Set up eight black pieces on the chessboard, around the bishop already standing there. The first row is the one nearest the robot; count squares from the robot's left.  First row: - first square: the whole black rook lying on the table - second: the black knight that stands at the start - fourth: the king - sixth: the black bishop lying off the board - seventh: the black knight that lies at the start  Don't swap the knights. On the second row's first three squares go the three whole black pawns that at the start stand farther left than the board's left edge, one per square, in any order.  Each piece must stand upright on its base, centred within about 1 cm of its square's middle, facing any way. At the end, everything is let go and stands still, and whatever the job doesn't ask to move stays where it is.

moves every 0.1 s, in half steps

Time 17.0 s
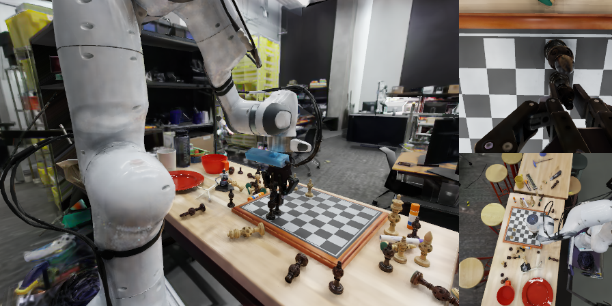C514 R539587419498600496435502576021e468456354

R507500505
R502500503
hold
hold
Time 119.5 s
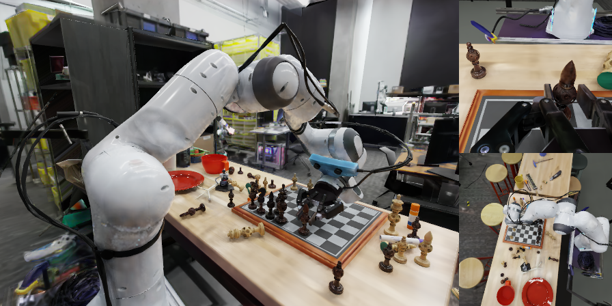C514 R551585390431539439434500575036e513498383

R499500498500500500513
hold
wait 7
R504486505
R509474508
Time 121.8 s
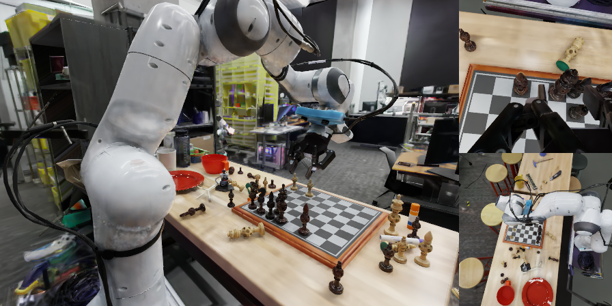C514 R549559409450575457428492569045e494471372

R398496542524496476500
R401496543524496476500
R404494543526496474500
R405494545526496474500
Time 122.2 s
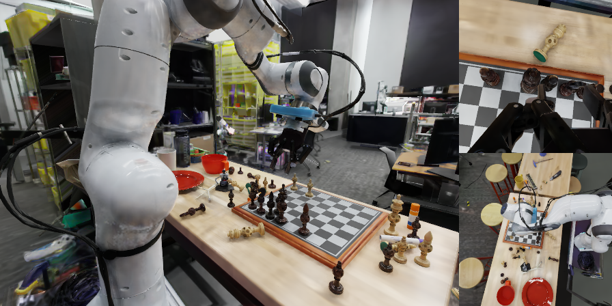C514 R536559417461585465425492565045e480462364

R408494545526496474500
R411506545524496476500
R414516546524496476500
R414524546525496477500
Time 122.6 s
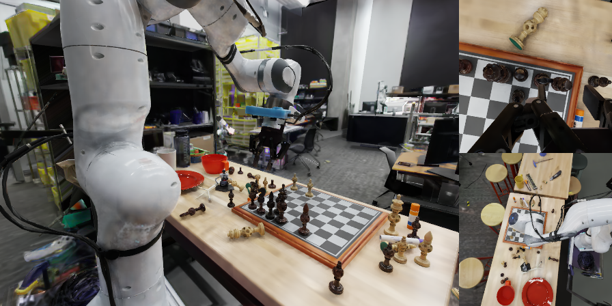C514 R524560425474593476422494562045e468457356

R437520530518496483500
R441526529518496483500
R445536534518496483500
R438546541521496481500
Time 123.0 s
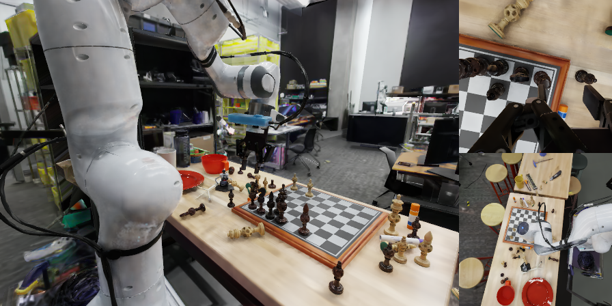C514 R516565430483597484419496559045e461455351

R449536533514498486500
R450532530514498486500
R457526529516498488500
R460524530516498488500
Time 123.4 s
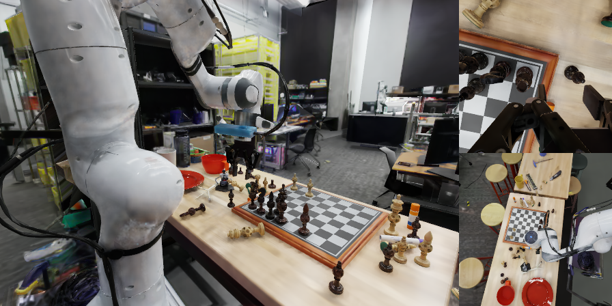C514 R510571434490599490418498558045e458454349

R462522525513496490500
R467516523511498491500
R473512521508498494500
R478506520508498494500
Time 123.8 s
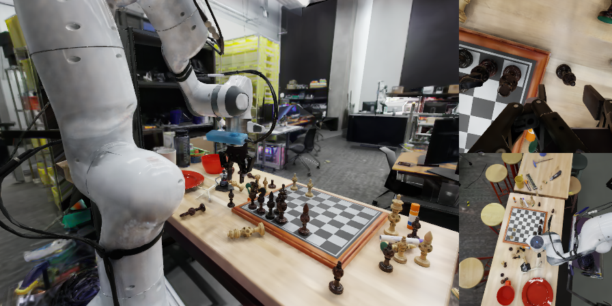C514 R505576437496600496417499556045e455454348

R479504519506498495500
R481504518506498495500
R481504518506498495500
R481504518506498495500
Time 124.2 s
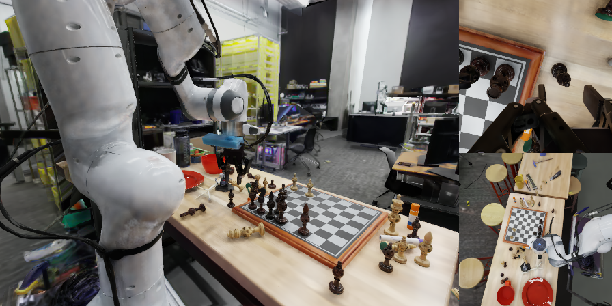C514 R503578439498600498417499556045e455454348

R484500515
R489496512
R493492511
R496490511
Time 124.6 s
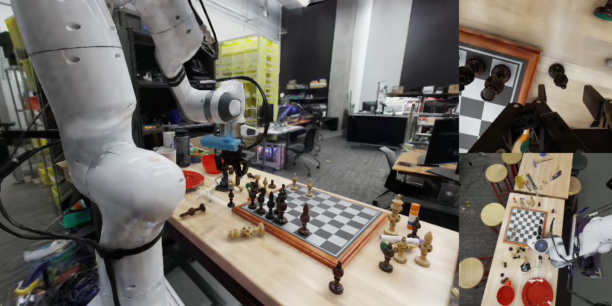C514 R502579439500600500417500555045e454454348

R496490511
R495490509
R495492509
R496494508
R499496506
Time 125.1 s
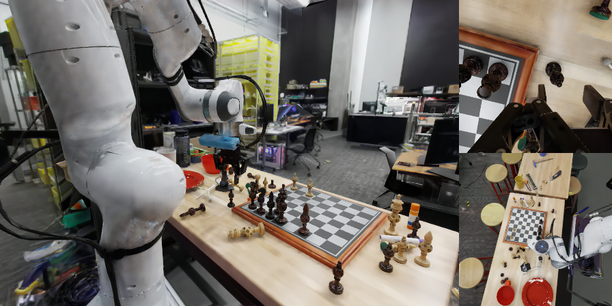C514 R501578440500600501417500555045e454454347

R502498503
R504498502
hold
hold
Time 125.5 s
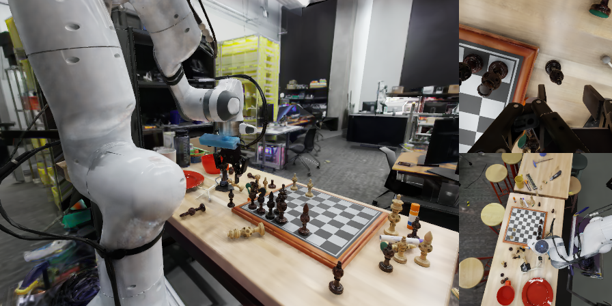C514 R501577441500600501417499555045e454454347

hold
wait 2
R500526500
R502542499
R503544500
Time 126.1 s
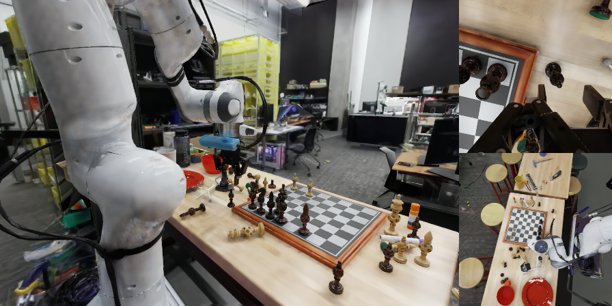C514 R501579440499600500417499555045e455454348

R505550503
R505548503
R507544502
R506538501
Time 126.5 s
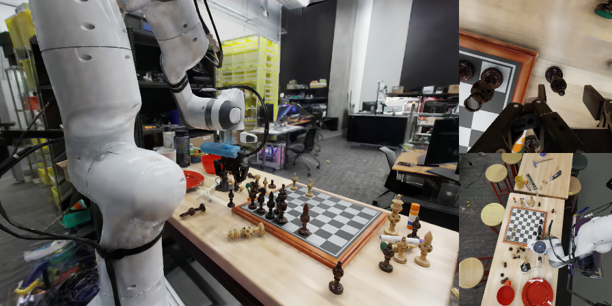C514 R501585441498600499417499555045e458455352

R504530499
R506526498
R506524498
R506526498
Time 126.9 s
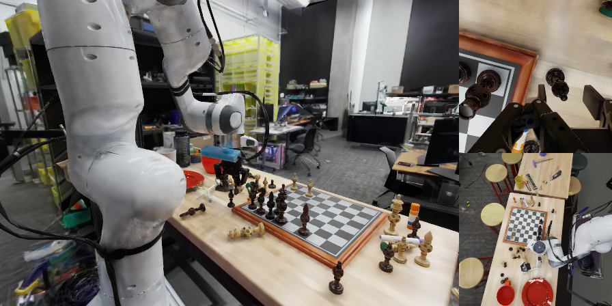C514 R501588441498600499417499555045e459455354

R506522498
R505520496
R505518496
R505514496
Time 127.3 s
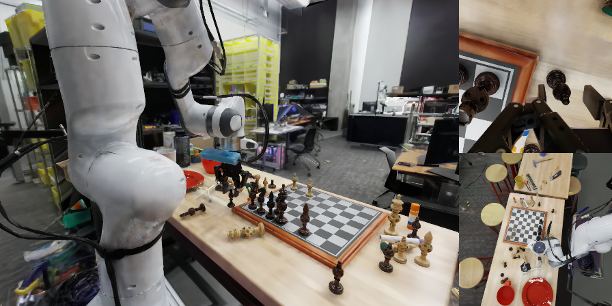C514 R501590441498600499417499555045e460456355

R505510496
R506508498
R506508498
R503506498
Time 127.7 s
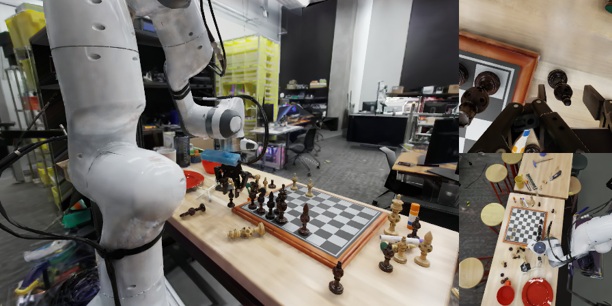C514 R501591441499600500417499555045e461456356

R502504496
hold
hold
hold
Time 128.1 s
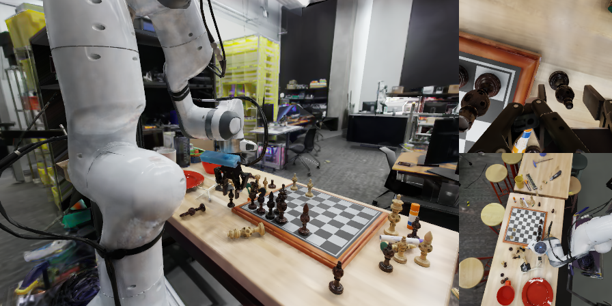C514 R501592441500600500417499555045e461456356

hold
R500498500499500498460
R500498500499500498460
R500498500500500500460
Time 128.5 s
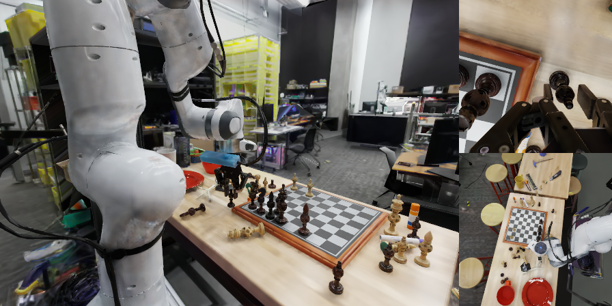C514 R501592441500600500417500555033e460456356

R500498500500500500467
R500498500500500500477
R500498500500500500480
R500498500500500500480
R500498500500500500480
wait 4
R500484500
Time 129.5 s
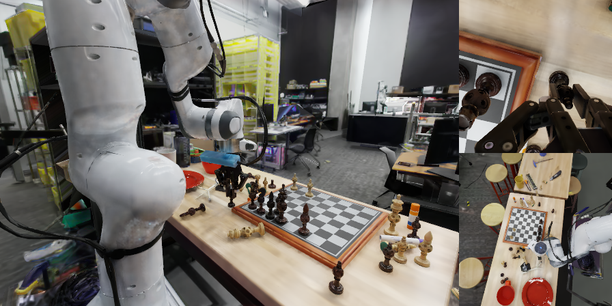C514 R501592441500600500417500555021e460455355

R500468500
R499446498
R498428497
R496430498
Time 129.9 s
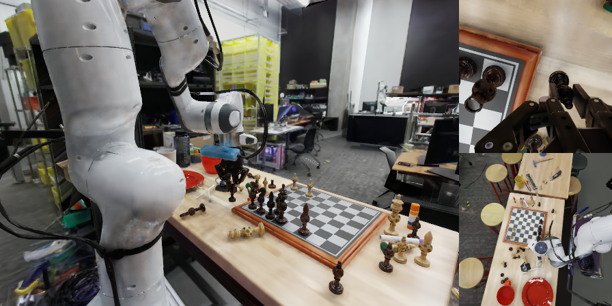C514 R502585441502600501417501555021e458455352

R495440497
R493464498
R492482496498500507490
R492494499498500507490
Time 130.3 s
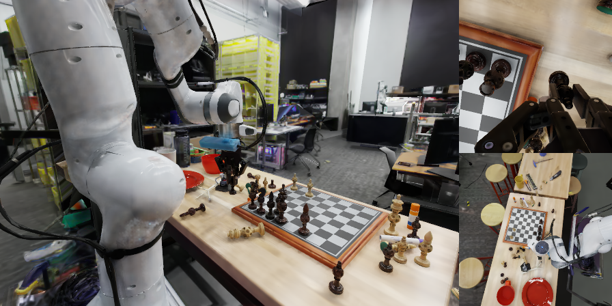C514 R502579440503600501417502555021e454454348

R492500499498500507490
R491500502498500507490
R491500502498500507490
R492500503499500506490
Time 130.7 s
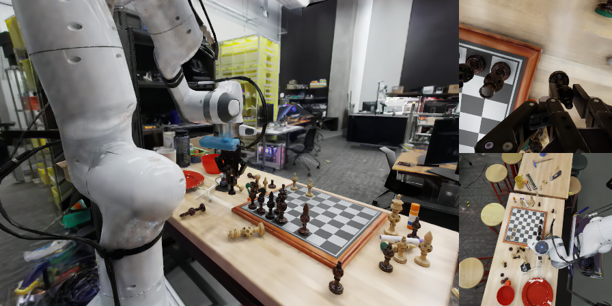C514 R502579440502600500417502556021e454454348

R495500504
R498502504
hold
hold
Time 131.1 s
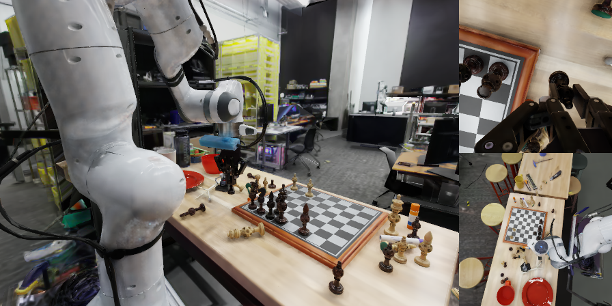C514 R501579440501600500417500555021e454454348

hold
hold
hold
hold
